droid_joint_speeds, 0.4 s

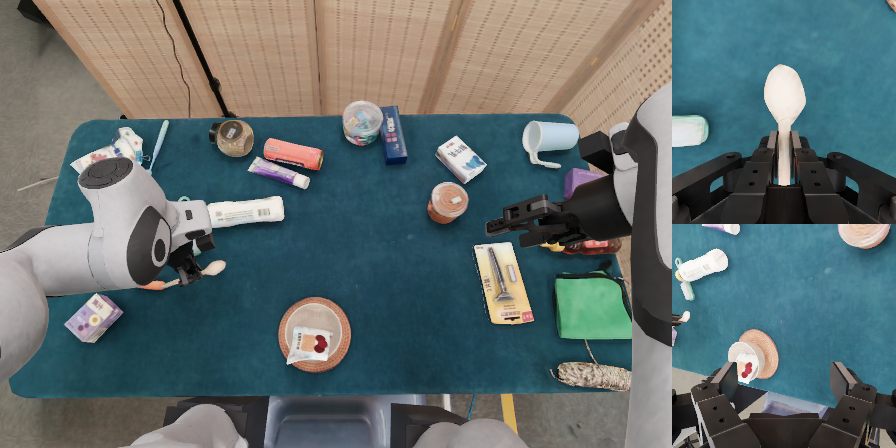R joints 122 33 -149 -139 42 90 -86, 369 -263 341, 0 52 -86, 0 -86 -52, 72. L joints 11 -8 -2 -159 -2 140 30, 332 298 105, -18 -4 -98, -89 -42 18, 9. Camera 173 -16 854, 36 3 -93, 7 -100 -1

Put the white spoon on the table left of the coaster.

[0.00, 0.00, 0.00, 0.00, 0.00, 0.00, 0.00, 0.15, -0.15, -0.09, -0.05, -0.31, 0.00, 0.16, 0.30, 1.00]
